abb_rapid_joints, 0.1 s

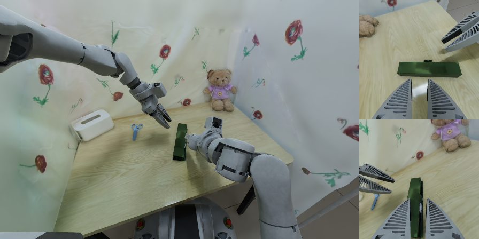R joints -89 7 -15 -145 47 -66 -50, 344 -35 106, 77 20 -60, -5 -93 -37, 39. L joints -37 32 137 -71 -64 -1 -53, 443 78 109, 1 -50 -87, -99 9 -6, 39. Base. Camera -113 24 578, 78 -1 -63, -1 -100 -1
T_ROB_R: MoveAbsJ [-88.9,7.3,-15.3,-144.9,46.7,-66.3,-49.9], vmax, fine, tool0;
T_ROB_R: g_MoveTo 38.9;
T_ROB_L: MoveAbsJ [-37.2,32.4,137.5,-71.2,-63.6,-0.5,-52.5], vmax, fine, tool0;
T_ROB_L: g_MoveTo 38.8;
Set_base [0.0,0.0,0.0];

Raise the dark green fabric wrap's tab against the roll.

Stop;
